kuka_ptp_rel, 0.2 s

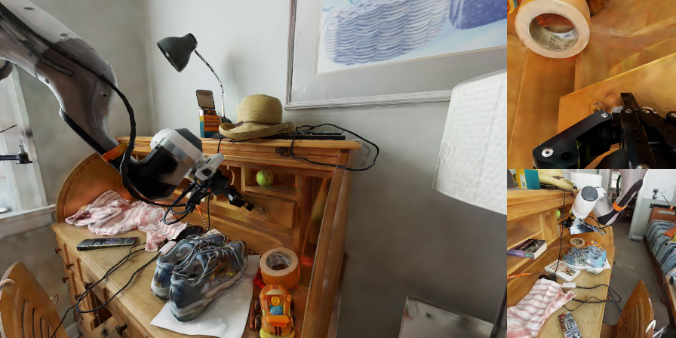R joints 1 36 -24 -101 -79 172 104, 744 -245 201, 56 -51 -66, 67 74 0, 0. Camera 316 -596 438, 77 60 -19, 62 -79 1

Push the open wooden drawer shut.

PTP_REL {A1 -0.15, A2 0.65, A3 0.16, A4 1.04, A5 0.20, A6 0.14, A7 -0.29}
GRIP(0.2)
